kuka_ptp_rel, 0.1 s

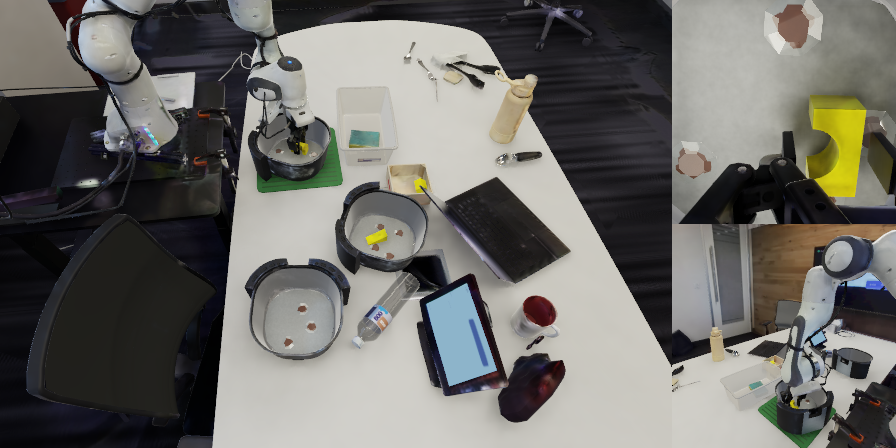R joints 8 46 0 -134 23 181 10, 449 27 38, 0 0 -100, 43 90 0, 52. Camera 443 -1034 1120, 7 55 -83, 99 -13 0

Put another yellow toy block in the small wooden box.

PTP_REL {A1 0.07, A2 -0.03, A3 -0.05, A4 -0.01, A5 0.04, A6 -0.08, A7 0.02}
GRIP(12.0)
